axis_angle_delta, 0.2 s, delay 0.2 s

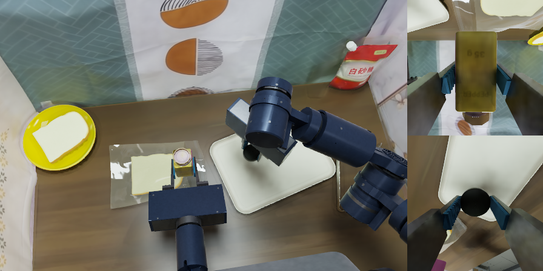R 394 -129 111, 0 0 -100, -78 -63 0, 43. L 372 47 153, 93 -4 -38, 4 100 0, 44. Camera 100 41 971, 38 -6 -92, -15 -99 0

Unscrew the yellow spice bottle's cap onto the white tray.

right position: 0.2 -0.9 -7.0; rotation: -0.60 0.16 -0.78 0.8; gripper: 3.2
left position: 0.5 10.6 -2.0; rotation: 0.01 0.00 1.00 20.0; gripper: 3.2
